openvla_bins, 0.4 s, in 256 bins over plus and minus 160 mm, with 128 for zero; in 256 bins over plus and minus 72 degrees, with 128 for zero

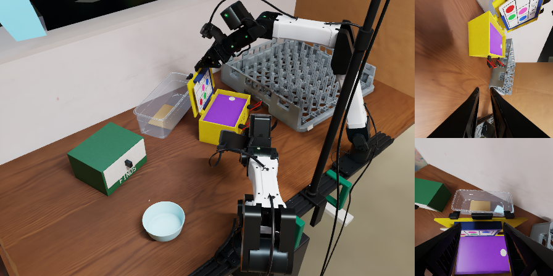R -3 -268 1221, -72 30 63, 34 -63 70, 66. L 128 10 1091, -2 -17 99, 18 -97 -16, 17. Camera 881, 0 -75 -66

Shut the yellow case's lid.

113 133 140 128 128 128 173 128 128 128 128 128 128 47
